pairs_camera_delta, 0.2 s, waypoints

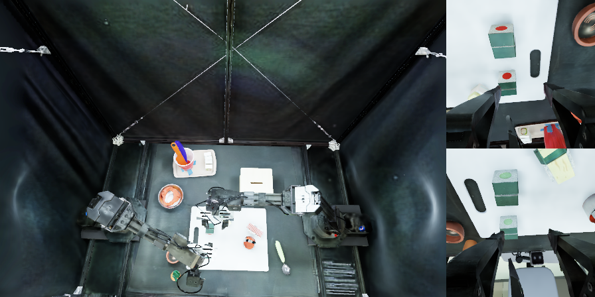R -34 337 1066, -2 71 70, 100 5 -2, 53. L -94 405 1030, 0 23 97, -100 -7 2, 52. Camera 1221, 1 -46 -89

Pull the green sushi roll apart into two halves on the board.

R: position x=+16 y=-14 z=-18 rotation rx=+0.1 ry=+0.4 rz=+1.2 grip=+1 | L: position x=-16 y=-12 z=-19 rotation rx=-0.5 ry=+0.8 rz=+1.0 grip=+1
